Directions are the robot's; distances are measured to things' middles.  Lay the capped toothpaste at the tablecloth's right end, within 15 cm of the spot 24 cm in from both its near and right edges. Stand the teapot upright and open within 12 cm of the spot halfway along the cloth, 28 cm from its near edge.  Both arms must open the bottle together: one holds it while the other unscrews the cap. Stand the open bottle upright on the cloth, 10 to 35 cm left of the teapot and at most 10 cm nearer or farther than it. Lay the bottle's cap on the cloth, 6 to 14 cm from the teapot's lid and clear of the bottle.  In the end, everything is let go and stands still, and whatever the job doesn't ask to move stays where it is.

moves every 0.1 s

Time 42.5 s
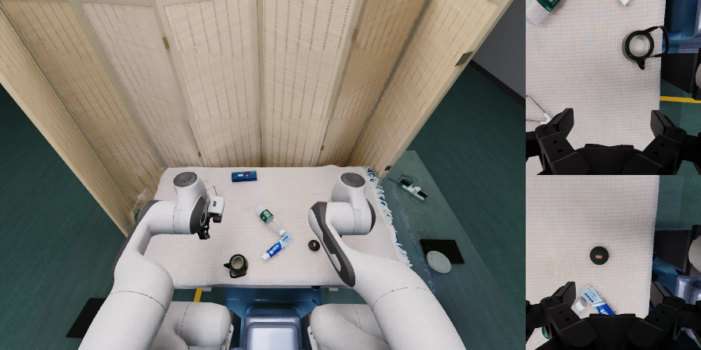C552 R561714340501600497501497400085e561625225 L438710344499600500496500400085e435626225

R489510501500496500477
R478519502500492500477
R468529502500489500478
R462537502500487501493
R460542503499486501500
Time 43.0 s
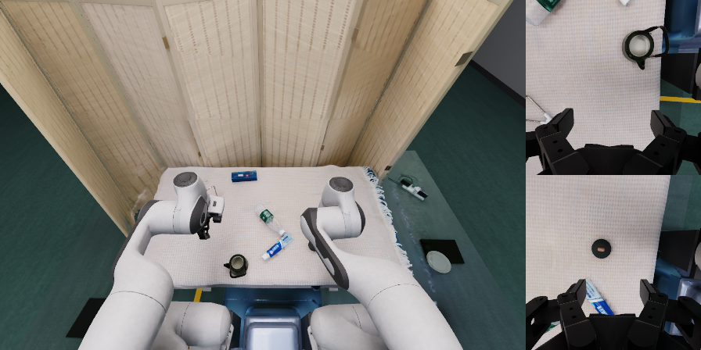C552 R554719341502600499510499401062e562624226 L438710344499600500496500400085e435626225

R460542503499486502500
R461542503498486502500
R461541503498487502500
R461541503498487502500
R460541503498487502500
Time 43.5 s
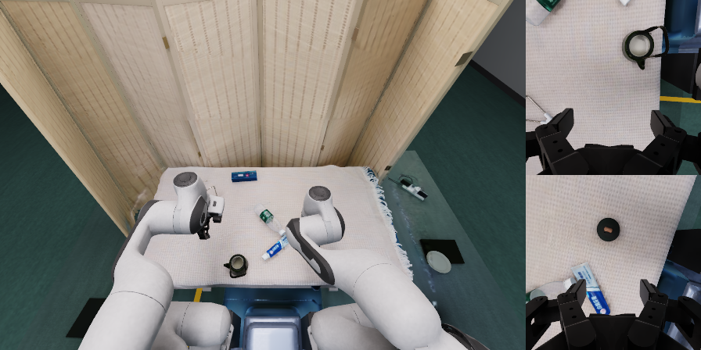C552 R540732343502600500527500404062e562621235 L438710344499600500496500400085e435626225

R460541503498486502500
R460541503498486502500
R461542503498486502500
R461542502498487502500
R460542502498487502500
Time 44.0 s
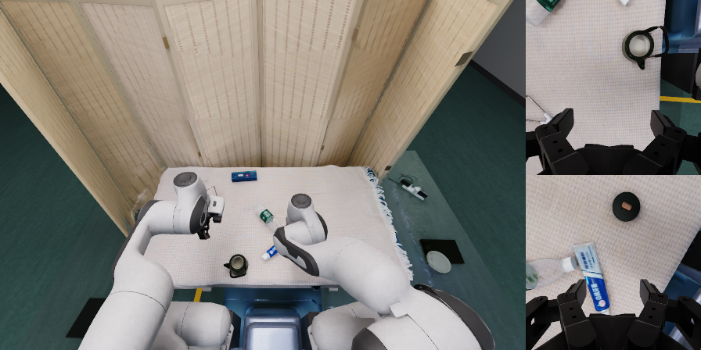C552 R527744344502600501543500410062e560618249 L438710344499600500496500400085e435626225

R460541502498487502500
R461538503498487502500
R465534504497489501500
R470530505497490501500
R479522505498493501500
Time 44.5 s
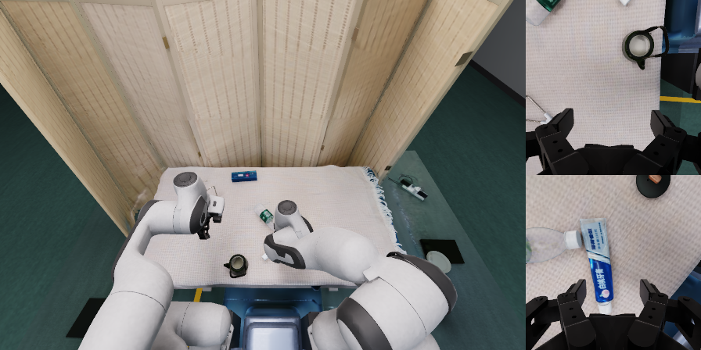C552 R515755344501600501555500416062e555618262 L438710344499600500496500400085e435626225

R483519505498494501500
R485517505499494500500
R485516504499494500500
R486516503499495500500
R487516503499495500500
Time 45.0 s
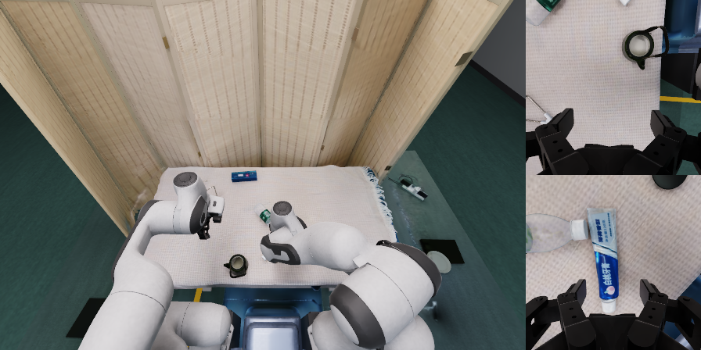C552 R511758345500600500559500419062e553618268 L438710344499600500496500400085e435626225

R488515503499496500500
R488515503499496500500
R488515503499496500500
R490513502499496500500
R493511502
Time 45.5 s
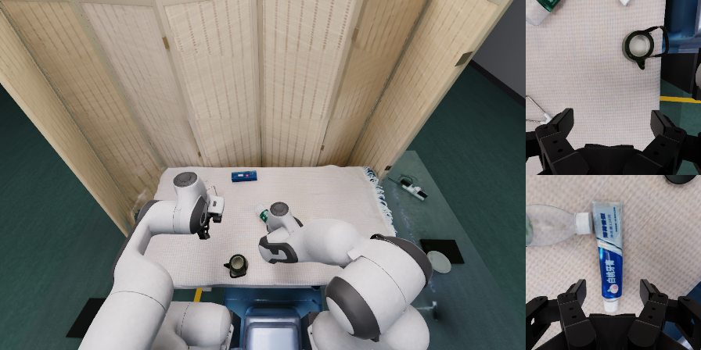C552 R508761345500600500561500421062e552619272 L438710344499600500496500400085e435626225

R495509502
R496508502
R496508502
R496508502
R496507501
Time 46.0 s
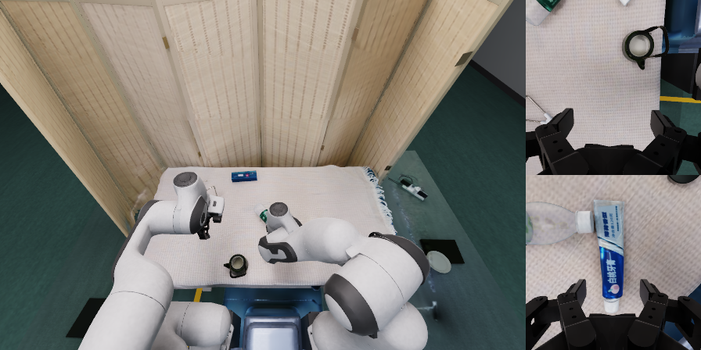C552 R508762346500600500563500422062e551619273 L438710344499600500496500400085e435626225

R497506501
R498503501
hold
hold
R501498500
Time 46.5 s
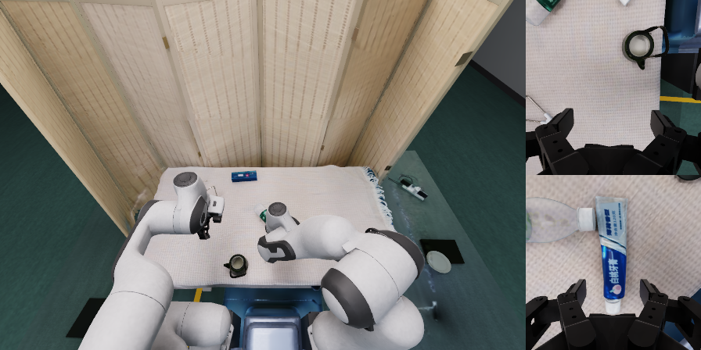C552 R507763346500600499563499423062e550620276 L438710344499600500496500400085e435626225

R501498499
R501498499
R501498499
R501498499
R501498499
R501498499
R501498499
R501512498
R500525498
R500525498
R500533497
R501535498
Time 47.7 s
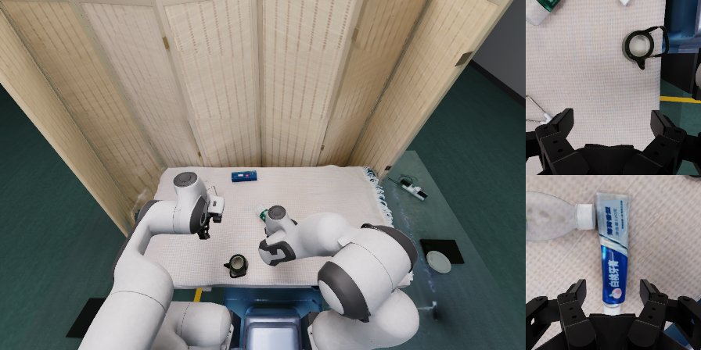C552 R506768345500600500565500424062e549621280 L438710344499600500496500400085e435626225

R501535499
R502528500
R501524501
R501521502
R500519503
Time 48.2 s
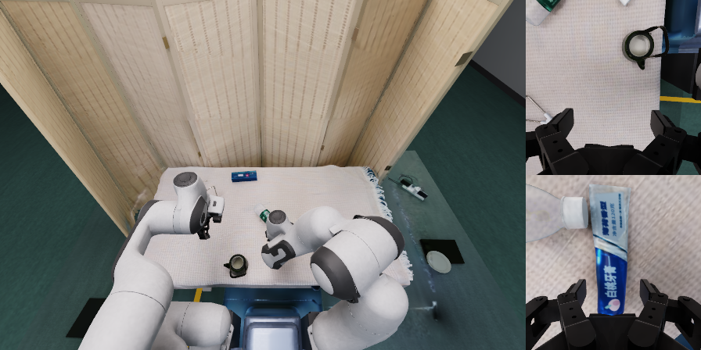C552 R507776345500600500565500424062e547624288 L438710344499600500496500400085e435626225

R499518503
R498517502
R498517503
R498517503
R498516504
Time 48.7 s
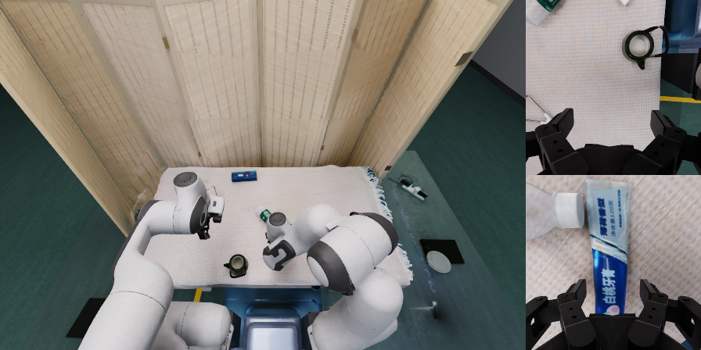C552 R507780344500600500565500424062e546626291 L438710344499600500496500400085e435626225

R498514504
R498511504
R498509504
R499507504
R499507504
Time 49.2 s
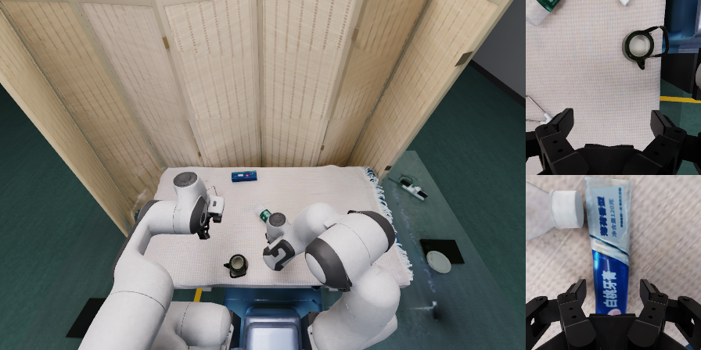C552 R507782345500600500564500423062e546627293 L438710344499600500496500400085e435626225

R499506503
R499505502
R499503501
hold
hold
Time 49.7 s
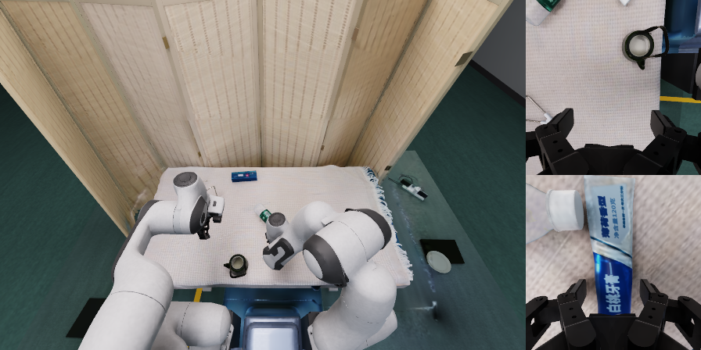C552 R507784346500600499563499422062e545628295 L438710344499600500496500400085e435626225

hold
hold
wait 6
R501498499501500500460
R501498499501500500460
R501498499501500500460
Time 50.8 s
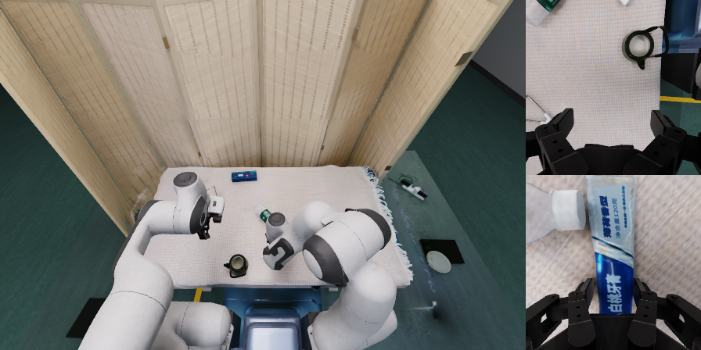C552 R506783346500600500563500422042e545628295 L438710344499600500496500400085e435626225

R501499498500500500460
R502499498500500500463
R502499498500500500463
R502499498500500500463
R502499498
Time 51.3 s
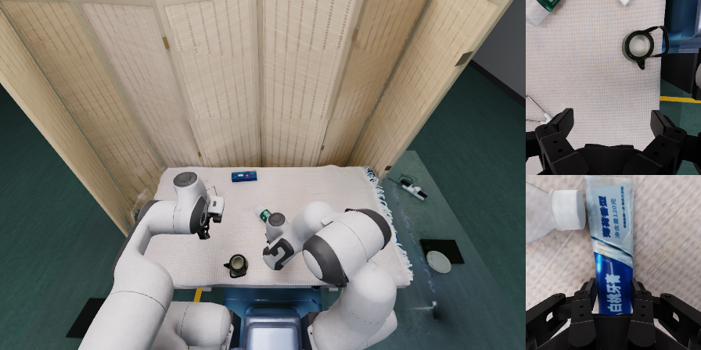C552 R506783346500600500563500423037e545628295 L438710344499600500496500400085e435626225

R501499499
hold
hold
R502484501 L505504503500502501500
R503470500 L509507506500503501500
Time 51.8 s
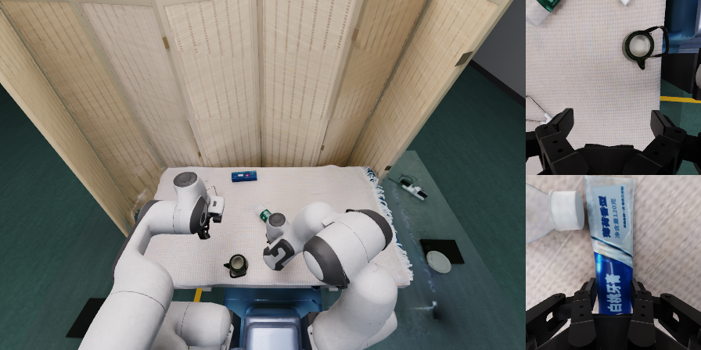C552 R507782346500600500563500422037e545627293 L438710344499600501495501400085e435626225

R505457499 L514511509500505502500
R506461497 L512512508499505502500
R515461495 L515517510499506502500
R523464493 L517521513498507502500
R522474492 L515519511498506502500
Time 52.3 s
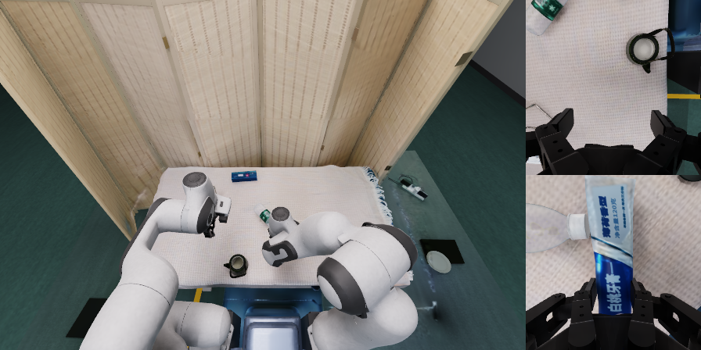C552 R511768346500600502562501422037e550621279 L443713347497600502489502401085e435624228

R528478492 L518521513498507503500
R533482491 L520522515499508503500
R540487490 L523523517499509503500
R545489491 L524525518499509504500
R547493491 L524525519498510504500
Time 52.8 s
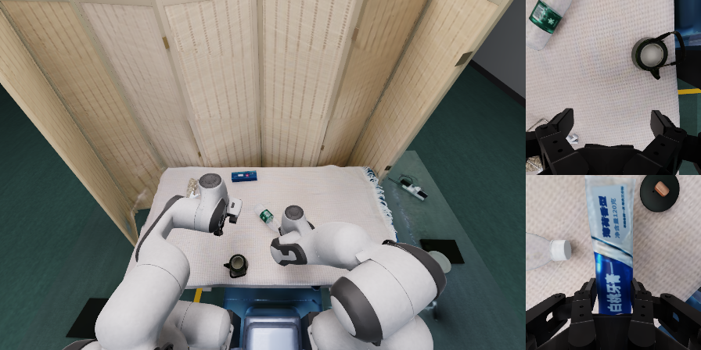C552 R524763344500600502563501422037e555618268 L451719351495600503480502402085e435621236

R547495491 L524525520498510504500
R546497491 L523524521499510504500
R545498493 L523523522499510505500
R545498496 L522523522499510505500
R545498498 L523523522499510505500
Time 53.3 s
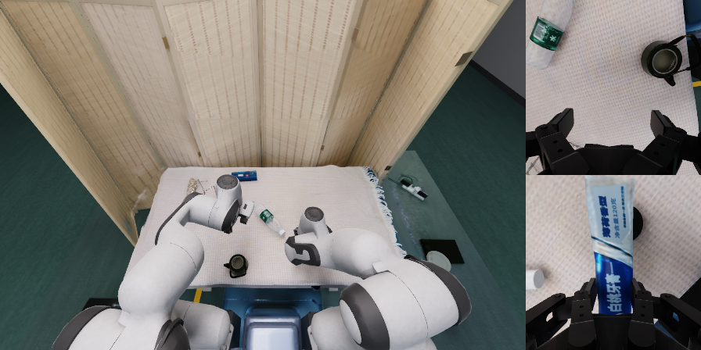C552 R542763342500600501562501422037e559618263 L460727357492600505468502405085e437619247

R546498502 L523524522499510505500
R546498504 L524524522499510505500
R546498508 L524524522500510504500
R546499510 L525524522500509504500
R546499513 L525525522500509504500
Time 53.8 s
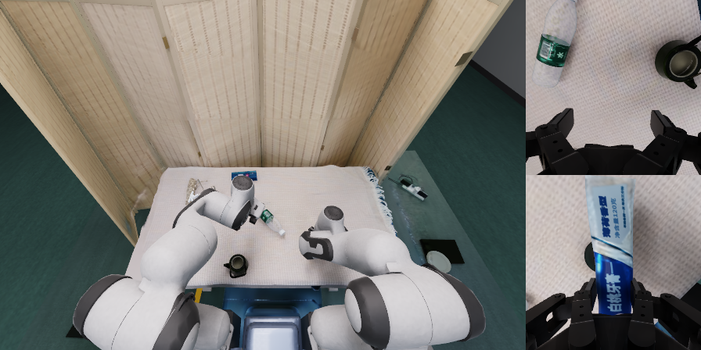C552 R559763343499600501562501421037e562618261 L469734363489599507456502410085e440618258

R546499517 L525525521500509504500
R545499522 L526525522500508504500
R545501526 L526525522500508504500
R545504528497498499490 L526525522501508504500
R545507529496498499490 L527526522501508504500
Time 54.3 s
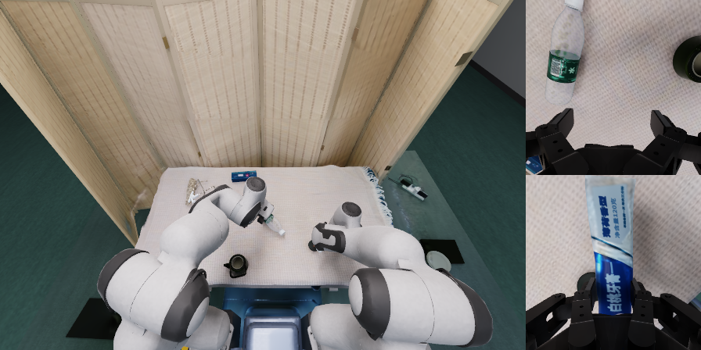C552 R574760348499600504562504421037e564618264 L478741369487599510445501416085e443618270

R546512529495498499490 L527526521501507504500
R546515530495498499490 L528526521501507503500
R545520529495498499490 L528526521501507503500
R543525529495498500490 L528526522501508503500
R538533527496498500490 L528526522501508503500
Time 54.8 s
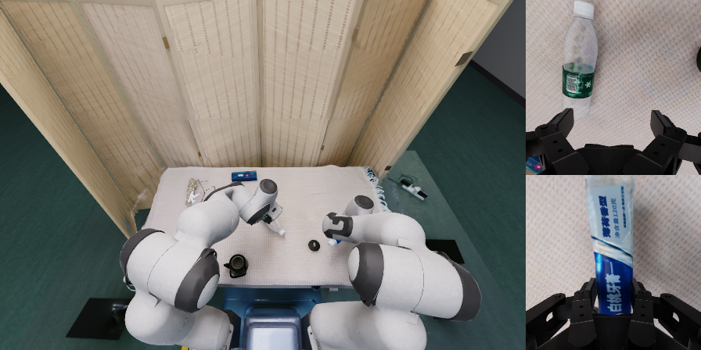C552 R590763356500600503562502422037e567619275 L487748375484598514436501423085e446621282

R533539525496498501490 L528526521501507503500
R523535520497499500490 L521521517501505502500
R516537516 L519519515501504502500
R510535514 L517517514501504502500
R508533512 L516516513502503502500
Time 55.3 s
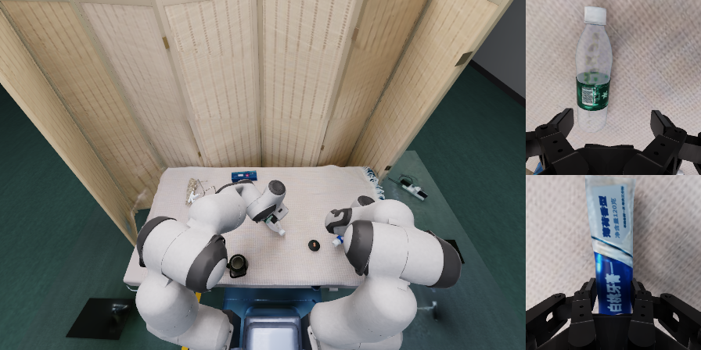C552 R597773359501600501562500421037e569624289 L494753379483597516430500429085e449624291

R506529512 L515515512501503501500
R504525511 L514515511501502501500
R503521511 L512514511501502501500
R502518510 L511513510501502501500
R502517510 L511513510501502501500
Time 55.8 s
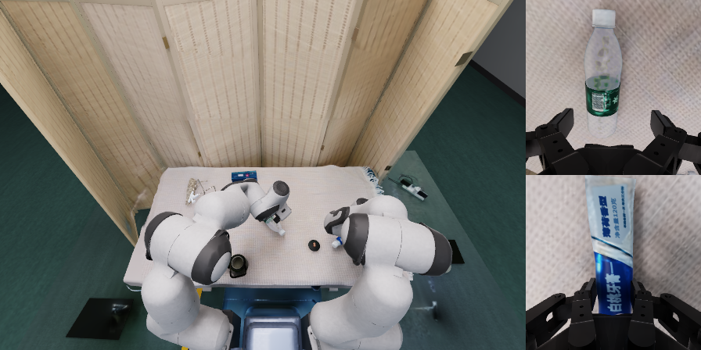C552 R597778360501600500562499422037e570626294 L498756382483597517427499432085e451626295

R502517510 L511513509
R502517509 L510513509502502501500
R502517509 L509512509
R501515509 L507510507
R501513509 L505509506
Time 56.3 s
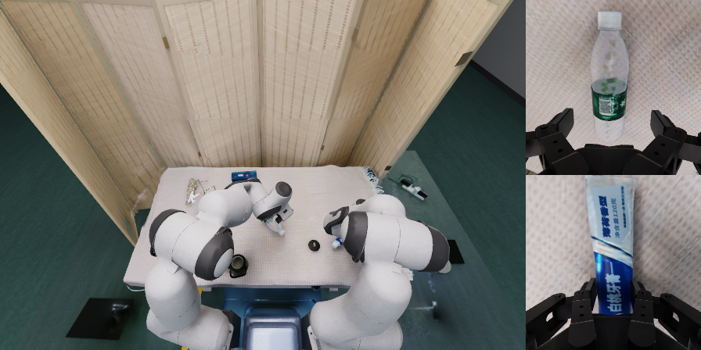C552 R597780360501600500562499422037e570627296 L500758383483597519425500434085e452628297

R501511509 L503507506
R501511509 L502507505
R502511509 L502507505
R502510508 L502507505
R502508506 L502507504
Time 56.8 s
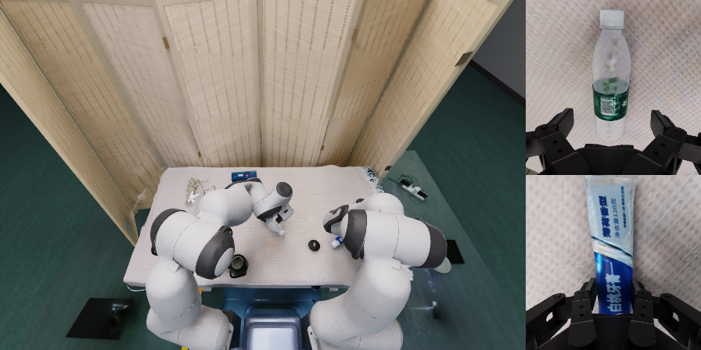C552 R598782361500600500563500422037e571629299 L500759384483597519425500434085e452628298

R501505503 L502505503
L501503502
R499498500
R499498499
R499498499 L499498499
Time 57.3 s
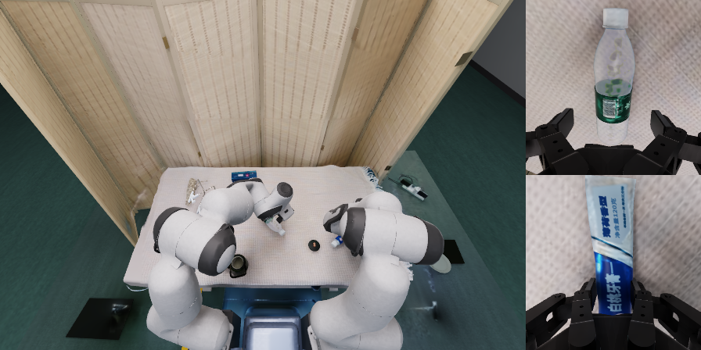C552 R598783362500600499563499422037e571630301 L501760385483597519425500434085e453629300

R499498499 L499498499
R499498499 L499498499
R499498499 L499498499
R499498499 L499498499
R499498499 L499498499
R499498499 L499498499
R499498499 L499498499
R499498499 L498509501
R499498499 L496520503500501500500
R499498499 L495532505
R499498499 L495541505
R499498499 L496544505
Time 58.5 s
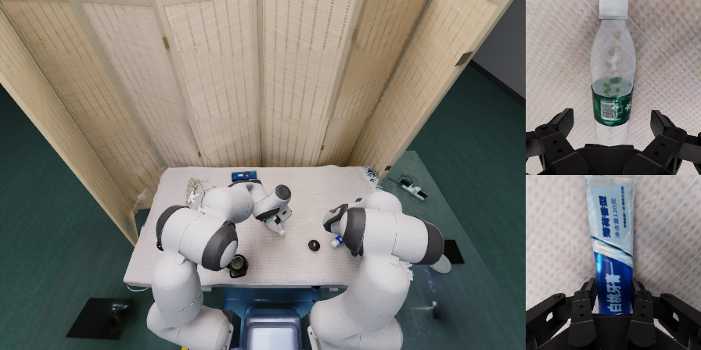C552 R598783362500600500563499422037e571630301 L499766386482596521425500434085e454631303

R499498498 L498541505
R499498498 L500534507
R499499498 L502523507
L503518507
L502515507
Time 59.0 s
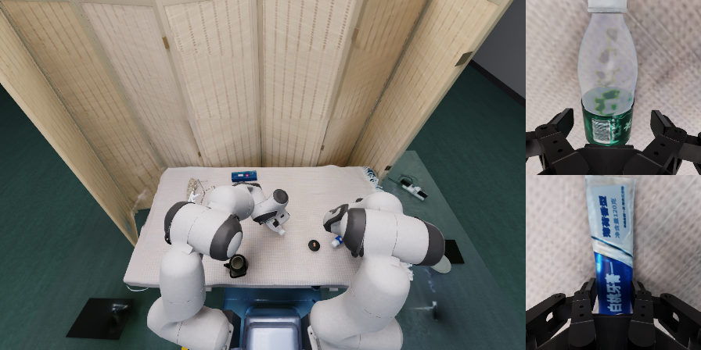C552 R598783362500600500563500422037e571629300 L497776387483597520425500434085e455636309

L502515506
L501515506
L501516506
L502517506
L502517506
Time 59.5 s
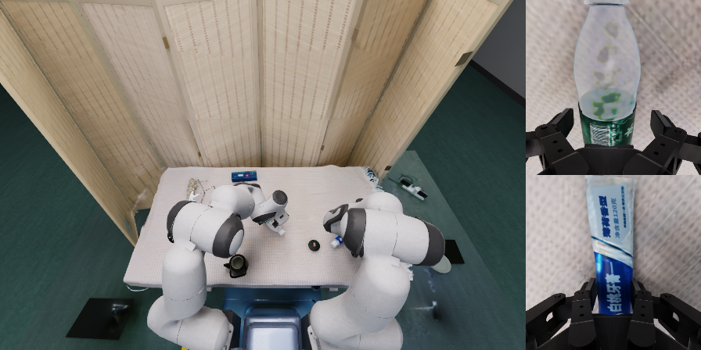C552 R598783362500600500563500422037e571629300 L497779388483596520425500434085e456638311

L503514505
L503511504
L503508504
L503506504
L503506504
L502506503
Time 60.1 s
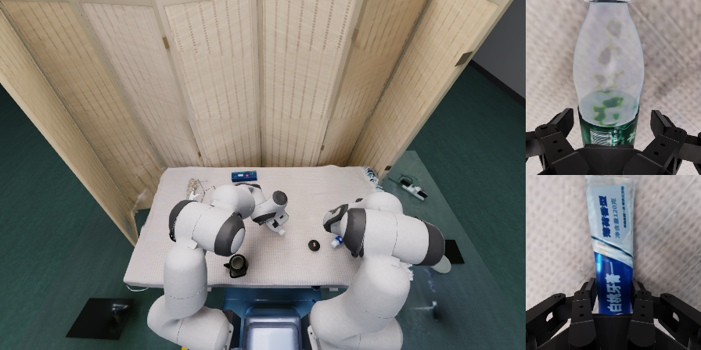C552 R598783362500600500563500422037e571629300 L497780388483596520425500434085e456639312

L502506503
L502505502
L501503502
hold
hold
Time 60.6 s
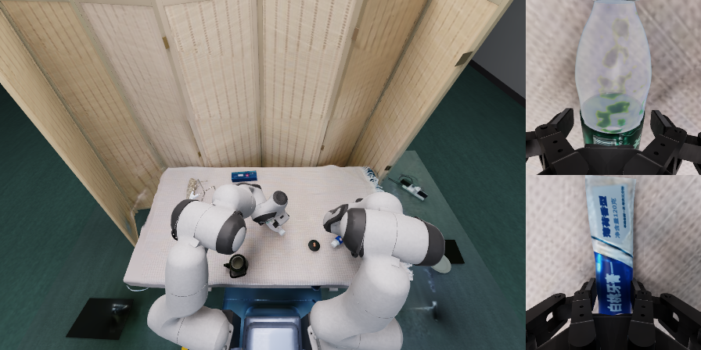C552 R598783362500600500563500422037e571629300 L497782389483597519425500434085e457640314

hold
L499498499
L499498499
L499499499
L499499499
L499499499
L499499499
L499499499
R501500500500500500525 L499499499500501500460
R501500500500500500525 L499499499500501500460
R501500500500500500525 L499499498500501500460
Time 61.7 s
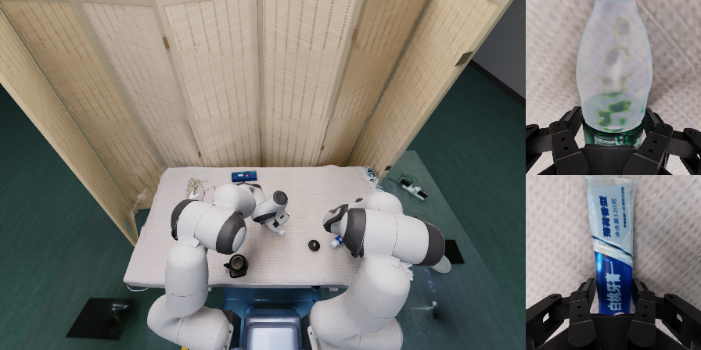C552 R598783362500600500563500422049e571629300 L497782389483597520424500435063e457640314

R501500500500500500519 L499499498500500500460
R501500500500500500507 L499499498500500500460
L499499498500500500460
L499499498500500500460
L499499498
L499499498
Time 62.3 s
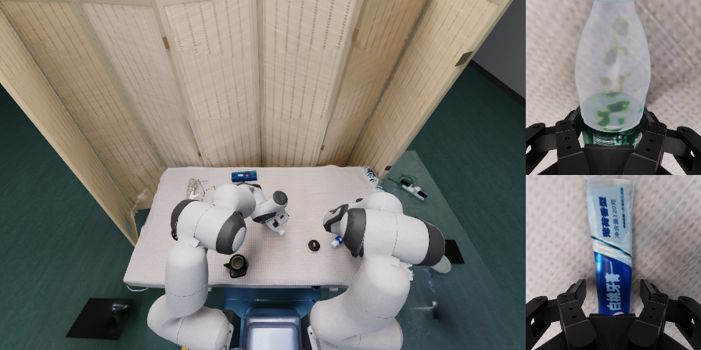C552 R598783362500600500563500422062e571629300 L497782389483597520424500435059e457640313

L499499498
hold
hold
R493484498 L498482500
R486468497500501501500 L496465499
